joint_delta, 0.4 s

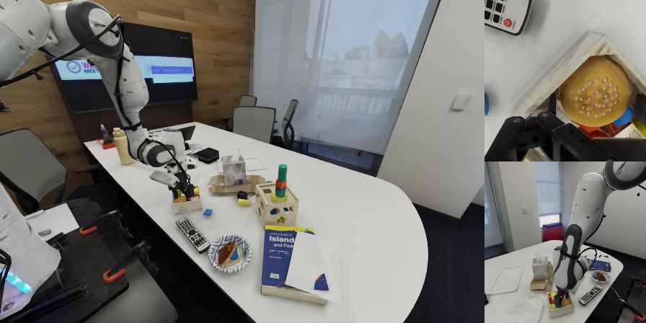R joints 24 49 -4 -122 18 170 -8, 489 154 43, -2 0 -100, -18 98 0, 78. Camera 114 -529 591, 70 57 -43, 63 -77 -1

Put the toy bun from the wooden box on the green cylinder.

R496515504505499520491501
